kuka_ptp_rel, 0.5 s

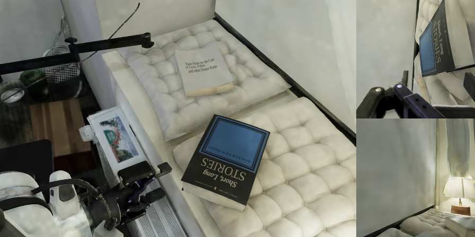R joints -51 9 21 -165 131 109 91, 455 -52 152, 92 31 -24, -23 -8 -97, 74. Camera 385 -372 692, 20 64 -74, 96 -29 0

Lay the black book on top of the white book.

PTP_REL {A1 -0.23, A2 18.85, A3 -3.53, A4 7.65, A5 -4.16, A6 -6.80, A7 -11.03}
GRIP(74.2)
